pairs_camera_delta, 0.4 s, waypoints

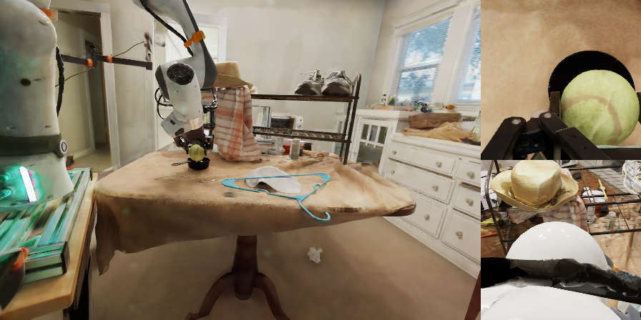R -166 -31 844, -4 56 83, 100 8 0, 63. Camera 256, 6 -97 -24

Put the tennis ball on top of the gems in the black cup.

position x=+1 y=+1 z=+25 rotation rx=+3.0 ry=-1.3 rz=-1.2 grip=-40
